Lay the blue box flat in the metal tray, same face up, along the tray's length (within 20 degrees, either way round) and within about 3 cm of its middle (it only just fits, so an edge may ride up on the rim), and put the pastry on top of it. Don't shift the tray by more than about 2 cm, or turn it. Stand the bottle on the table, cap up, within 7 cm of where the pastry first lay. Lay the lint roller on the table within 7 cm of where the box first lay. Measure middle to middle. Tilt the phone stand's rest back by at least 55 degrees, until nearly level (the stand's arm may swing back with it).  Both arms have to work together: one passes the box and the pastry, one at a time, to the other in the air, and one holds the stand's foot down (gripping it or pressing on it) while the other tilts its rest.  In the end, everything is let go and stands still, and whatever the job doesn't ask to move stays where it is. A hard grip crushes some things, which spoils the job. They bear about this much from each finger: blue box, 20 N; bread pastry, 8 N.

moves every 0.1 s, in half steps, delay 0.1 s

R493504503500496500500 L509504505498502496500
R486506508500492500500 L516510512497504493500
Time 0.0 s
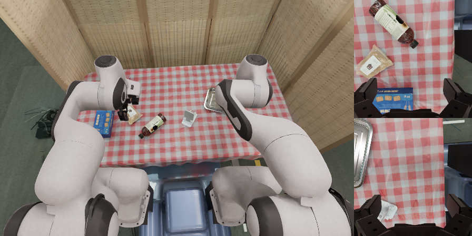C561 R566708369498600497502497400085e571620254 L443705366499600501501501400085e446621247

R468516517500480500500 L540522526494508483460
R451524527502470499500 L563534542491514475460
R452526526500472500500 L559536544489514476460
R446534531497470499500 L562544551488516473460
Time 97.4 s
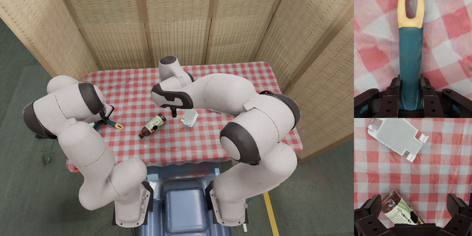C561 R495733385506599489517488402085e556616307 L389779390500600500464500407019e420628325

R411522478516468486500 L504494500
R423524484513474490500 L504494505
R412534480513472490500 L503496507
R410540479512468488500 L501496508
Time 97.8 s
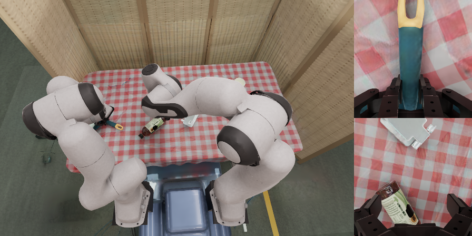C561 R486733381515599500532495405085e553616308 L389779389500600500464500407019e420628324

R425538483509474490500 L500498504
R419548480510472489500
R416556479511468486500
R428550482509474490500
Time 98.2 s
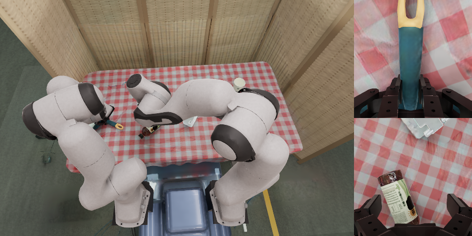C561 R476737379522597510547499411085e548619311 L390779389500600501464501407019e420627324

R426554476509474490500
R431550478508474488500
R436548480508476488500
R445542481505482491500
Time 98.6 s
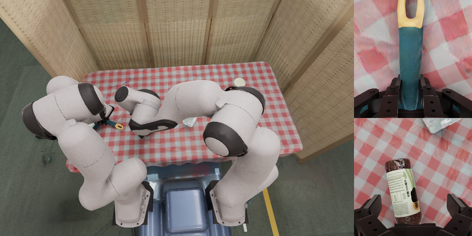C561 R468742377526595520560501420085e542622315 L390779389500600501464501407019e420627324

R452538480505486491500
R460532483503488492500
R465528485503488492500
R467528484504490494500
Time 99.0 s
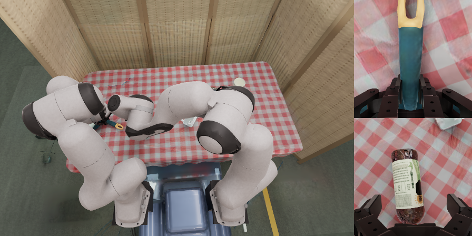C561 R462745375528593526567501425085e538625318 L390779389500600501464501407019e420627324

R469528485502492495500
R473526484502494495500
R474526485502494495500
R474526485502494495500
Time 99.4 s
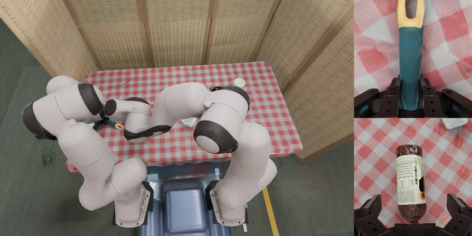C561 R460747375528591529570501429085e536626319 L390779389500600501464501407019e420627324

R478524486
R483522486
R486520489
R489518490
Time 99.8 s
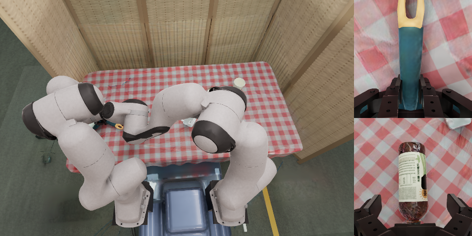C561 R458748374529591530572500431085e534627319 L390779389500600501464500407019e420627324

R490516491
R493512494
R495506498
R498502501
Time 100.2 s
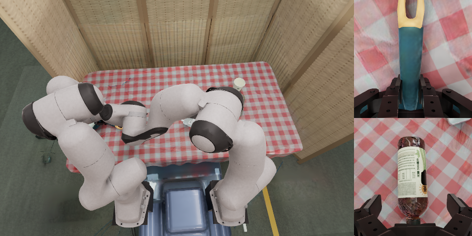C561 R457750373530591530572500431085e533628320 L390779389500600501464500407019e420627324

hold
R503496501
R503496501
R502496499
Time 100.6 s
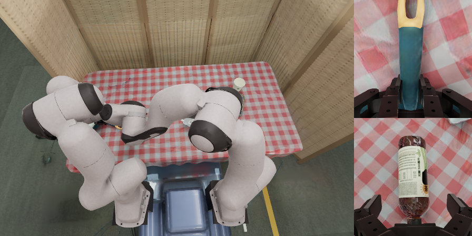C561 R456750373530591530572500430085e532629320 L390779389500600500464500407019e420628324

R504498498
R504498498
R504498498
R504498498
R504498498
R504498498
R504498498
R504498498
R504498498
R504498498
R504498498
R504498498
R502496499
R502496499
R502496499
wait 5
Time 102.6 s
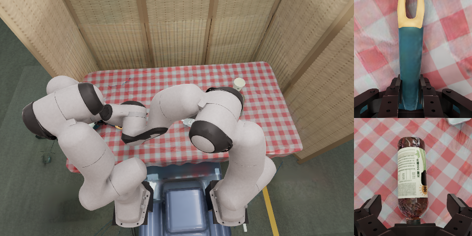C561 R457750373530590530572500430085e533628320 L390779389500600500464500407019e420628324

hold
R502510504 L500500500500500500540
R502518505 L500500500500500500540
R511542515 L500500500500500500540
R515564524 L500498500498500501528
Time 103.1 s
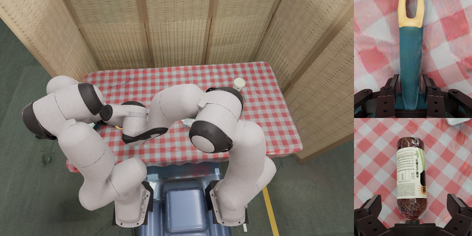C561 R457750373530590530572499431085e533628320 L389779389500600501464500407036e420628324

R518588531 L502488499498500501516
R519606533 L502478499
R509588525 L501478497
R504586523 L500450496
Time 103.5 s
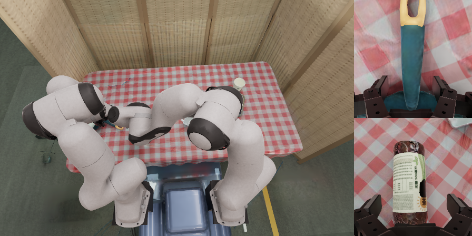C561 R462759376531590532573499431085e532630322 L389778390500600501464500407058e420627324

R501580522 L499424494
R499572522 L494400492500500500527
R499570522 L491384489500500500527
R498564521 L489386485501500497525
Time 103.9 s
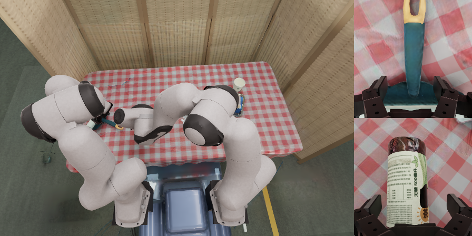C561 R465767379531590531573499431085e530633326 L388771391499600500464499407066e423625320

R495556518 L486390482501500497513
R492550517 L483394481
R489540514 L488420483
R486534513 L493440485
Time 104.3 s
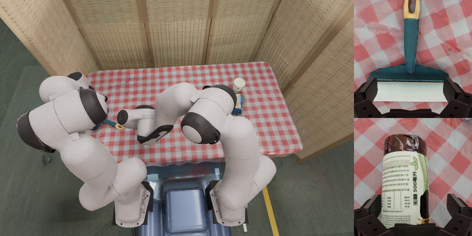C561 R467772380531590531573499431085e529636328 L385756391498600500466499406085e428619311

R485530511 L498458486500506496500
R484528509 L502474486500506496500
R484528509 L503484488500504496500
R484528509499500503460 L503490488500504496500
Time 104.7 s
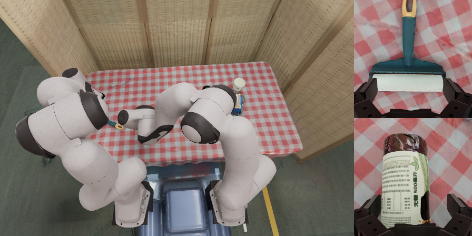C561 R467773380530590531573499431085e528636329 L384750390498600500466499406085e430617308

R485524511499500503460 L503490488500504496500
R489518509499500503460 L504490489500504496500
R495512504498502501460 L504490489500504496500
R500508500500500500460 L502490490
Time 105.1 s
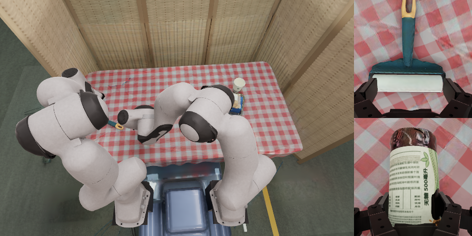C561 R465775382529591531573500431057e527638330 L384750390499600499465499406085e430617307

R501510497498500501460 L501490493
R501510497498500501460 L502494495
R501510497498500501460 L505498496
R501510497 L505502498
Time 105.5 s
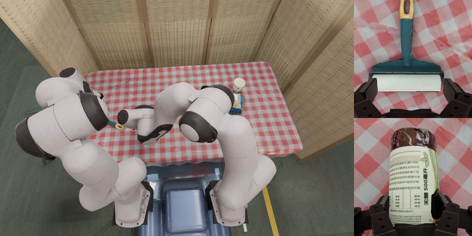C561 R465775382529591531573500431055e527638330 L384748389500600500464500407085e431617306

R501510497 L505504496
R501510497 L503504497
R501510497
R501510497
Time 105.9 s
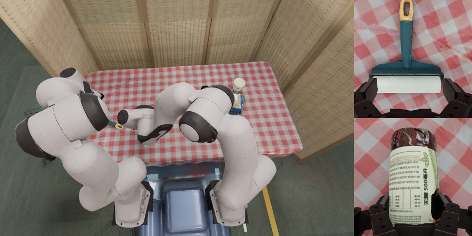C561 R465775382529591531573500431055e527638330 L385749389500600499464499407085e431617306

R501510497
R501504497
R501498497
R497478499497502503490
R495460498494502505490
R489434500485502515490
R482408504478502523490
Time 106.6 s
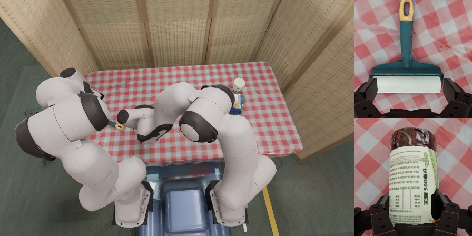C561 R464775382528591530572501431055e528637330 L385749389500600499464499407085e431617306

R475388507471502533490
R473376514470502535490
R470380516469500538490
R465390516470500540490
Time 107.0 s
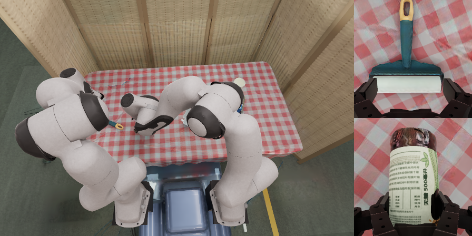C561 R459766385514598514569501428055e535635332 L385749389500600500464500407085e431617306

R458406514468500541490
R452418515468500541490
R446428516468500541490
R438436517467500543490
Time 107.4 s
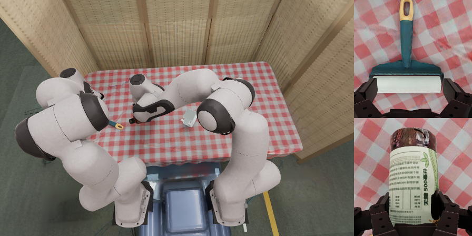C561 R454756389494600498566502425055e542633335 L385749389500600500464500407085e431617306

R429450518465500544490
R424460521465498544490
R422466522463498545490
R419466521461498546490
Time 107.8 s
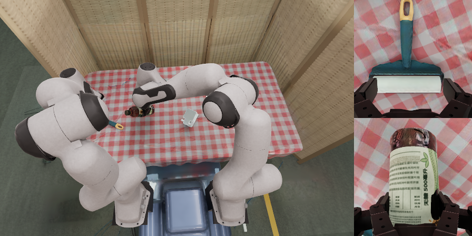C561 R447751394474595483563504423055e547637342 L385749389500600500464500407085e431617306

R420466518460498547490
R420464518460498548490
R421464515461498550490
R422464513461498550490
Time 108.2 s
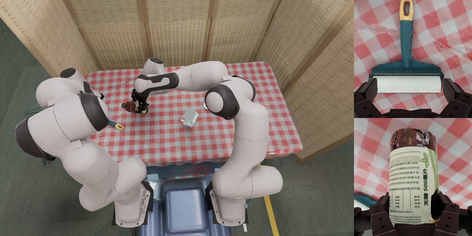C561 R439752399456584469560502420055e550648352 L385749389500600500464500407085e431617306

R426466511461498550490
R427466509462498552490
R433470506462498552490
R438470504465498553490
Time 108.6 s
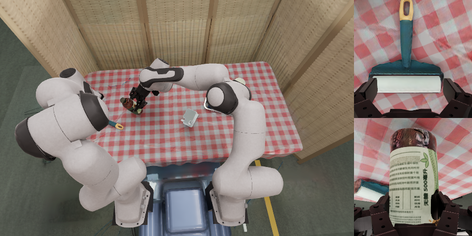C561 R432755403440567457557499418055e553662361 L385749389500600500464500407085e431617306

R449470499470498546490
R456468495475498542490
R465464491483496532490
R470462487489494525490
